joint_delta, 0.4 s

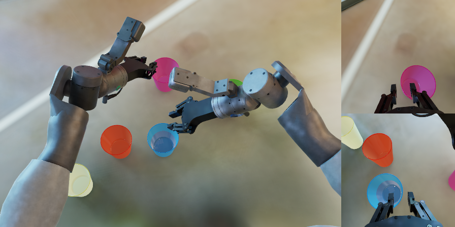R joints 23 25 -34 -88 1 39 56, 429 -13 116, 16 70 -70, 94 -33 -11, 26. L joints -40 15 42 -64 -29 39 -21, 602 17 116, 51 -57 -64, -67 -73 11, 26. Camera 137 53 905, 37 -8 -93, -20 -98 0

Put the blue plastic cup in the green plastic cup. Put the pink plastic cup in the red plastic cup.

R503471486548490471482501 L484467514578513453491501
